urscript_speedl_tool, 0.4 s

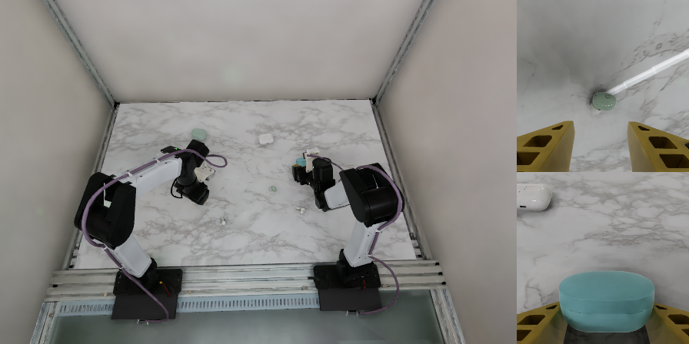R 185 916 554, -19 53 83, 97 -2 24, 58. L -207 893 407, 0 100 0, 87 -1 -50, 38. Camera 938, 1 87 50, 100 -1 0

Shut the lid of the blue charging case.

speedl(in_tool([-0.026, 0.004, 0.015, 0.00, -0.01, 0.00]), a=5) # right
rq_move(209) # right
speedl(in_tool([0.000, 0.000, 0.000, 0.00, 0.00, 0.00]), a=5) # left
rq_move(150) # left
